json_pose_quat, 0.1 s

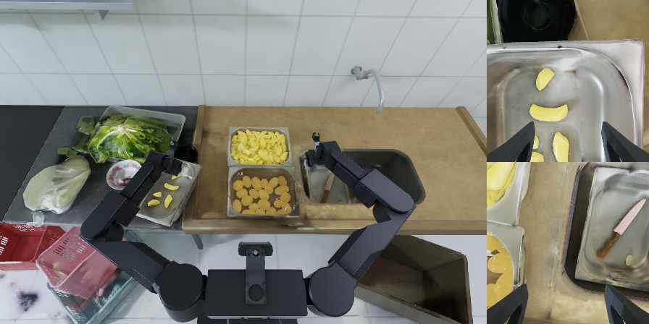R 557 -300 372, 26 5 -96, 15 -99 -1, 64. L 535 341 357, 35 -13 -93, -33 -94 0, 58. Camera -106 44 1352, 56 -2 -83, -1 -100 1
{"right": {"position": [0.557, -0.300, 0.372], "rotation": [0.013, -0.988, -0.076, -0.134], "gripper": 0.064}, "left": {"position": [0.535, 0.341, 0.357], "rotation": [0.033, 0.967, -0.167, 0.188], "gripper": 0.058}}

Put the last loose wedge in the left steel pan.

{"done": true}
